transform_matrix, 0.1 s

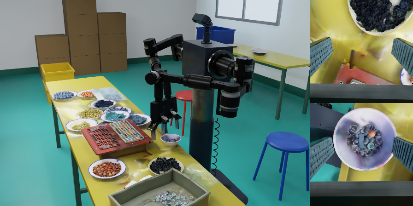R 263 106 94, -6 17 -98, 95 32 -1, 81. L 409 264 153, 0 1 -100, 83 56 0, 83. Camera 945 1677 899, -32 -88 -34, -94 34 0
right matrix: -0.315 0.947 -0.063 0.263 0.932 0.322 0.165 0.106 0.176 -0.006 -0.984 0.094; gripper: 0.081
left matrix: -0.557 0.830 0.001 0.409 0.830 0.557 0.005 0.264 0.004 0.003 -1.000 0.153; gripper: 0.083

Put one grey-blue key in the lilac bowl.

right matrix: -0.317 0.947 -0.055 0.263 0.932 0.321 0.165 0.106 0.174 0.001 -0.985 0.096; gripper: 0.084
left matrix: -0.556 0.831 0.000 0.409 0.831 0.556 0.005 0.264 0.004 0.002 -1.000 0.153; gripper: 0.084
